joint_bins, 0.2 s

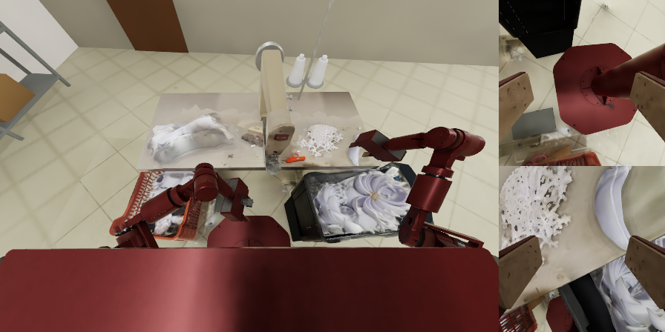R joints 118 -66 -74 -92 27 101 21, 462 -488 108, 45 6 -89, -47 -83 -29, 65. L joints 63 98 -30 -89 -44 88 29, 214 2 29, -23 -46 -86, -97 17 17, 74. Base. Head 0 63. Camera 80 0 703, 45 0 -89, 0 -100 0

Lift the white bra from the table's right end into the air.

115 139 131 144 147 95 105 225 128 128 128 128 128 128 128 255 128 128 128 128 128
